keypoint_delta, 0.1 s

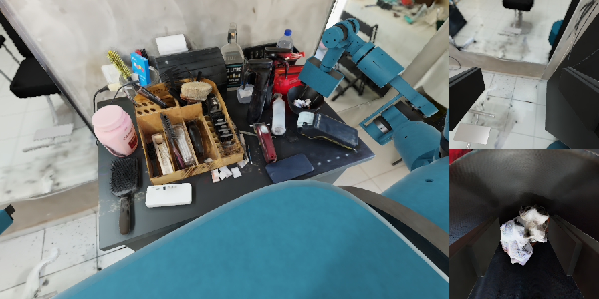R 361 597 708, -7 99 10, 70 12 -71, 46. L -636 607 200, -37 64 67, 87 -1 49, 72. Base. Head -30 54. Camera 649, 2 81 59, 100 -2 0

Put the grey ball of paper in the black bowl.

R501495495504501495498498502 L500500500 E500499
